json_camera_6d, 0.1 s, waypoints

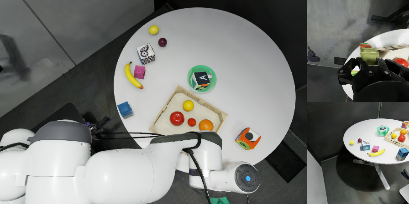R 243 294 852, 1 29 96, -74 -64 20, 45. Camera 1063, -1 -30 -95
{"arm": {"position": [0.243, 0.294, 0.852], "rotation": [-0.669, 0.713, -0.211, -0.743, -0.637, 0.203], "gripper": 0.045}}

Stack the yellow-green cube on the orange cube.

{"arm": {"position": [0.249, 0.299, 0.873], "rotation": [-0.661, 0.720, -0.211, -0.751, -0.629, 0.202], "gripper": 0.004}}
